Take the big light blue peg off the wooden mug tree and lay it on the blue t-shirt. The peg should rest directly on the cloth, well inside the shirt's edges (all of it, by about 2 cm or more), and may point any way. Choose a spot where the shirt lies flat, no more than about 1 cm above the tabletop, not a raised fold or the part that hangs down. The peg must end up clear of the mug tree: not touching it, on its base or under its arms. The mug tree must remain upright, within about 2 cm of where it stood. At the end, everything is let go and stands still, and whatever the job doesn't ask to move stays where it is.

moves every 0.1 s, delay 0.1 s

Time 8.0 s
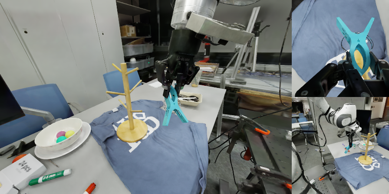C527 R517536319481598493408480467033e623411288

R494557502466518493490
R490558505466519493490
R489561509465519493490
R488564511465519493490
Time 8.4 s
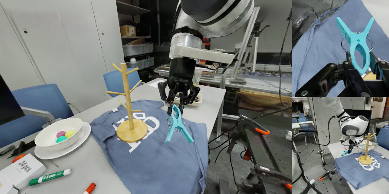C527 R520551316483591462403479493033e610415299

R487571514465519493490
R486577515465519493490
R485584515470517493490
R486589514475514494490
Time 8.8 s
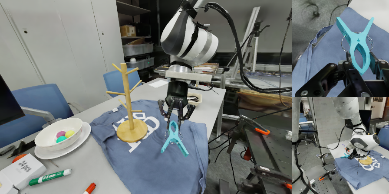C527 R519571318478572435403488520033e595429319

R487580512484509496490
R489567509490504497490
R490548508495502498490
R491534507
